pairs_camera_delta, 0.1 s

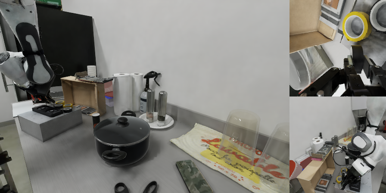R -585 22 874, 2 53 85, -7 84 -53, 18. Camera 441, 3 -95 -30

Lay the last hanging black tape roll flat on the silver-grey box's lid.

position x=+1 y=-1 z=+1 rotation rx=-0.1 ry=-0.1 rz=-0.1 grip=-18
